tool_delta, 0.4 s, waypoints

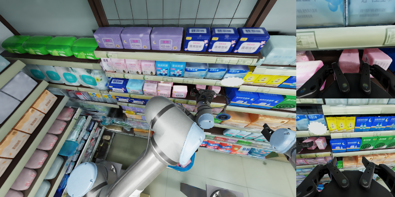R 568 617 199, 26 42 87, 96 0 -29, 87. L 304 685 519, 19 25 95, 98 3 -21, 65. Camera 764, -8 83 55, 100 10 0

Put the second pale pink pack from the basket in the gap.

R500500500500500500501 L500501506500500500461
